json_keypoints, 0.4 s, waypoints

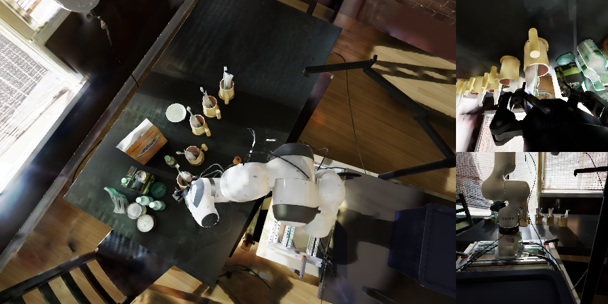R 571 80 164, 58 -33 -74, 53 85 3, 88. Camera 321 139 1337, 8 -23 -97, -95 -32 0
{"arm": {"points": [501.1, 120.3, 253.0, 542.1, 34.4, 162.2, 599.2, 126.2, 165.6]}}

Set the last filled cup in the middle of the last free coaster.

{"arm": {"points": [462.1, 132.3, 295.5, 496.5, 41.8, 206.3, 558.6, 130.4, 206.1]}}
